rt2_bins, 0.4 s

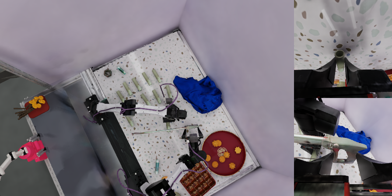R 464 -147 177, 48 87 -13, 86 -44 26, 70. L 379 -34 29, 0 1 -100, 89 -45 -1, 25. Camera 219 -13 1434, 9 13 -99, 84 -54 0

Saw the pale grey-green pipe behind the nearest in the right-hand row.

0 129 128 127 128 129 128 169 128 128 127 128 128 128 255
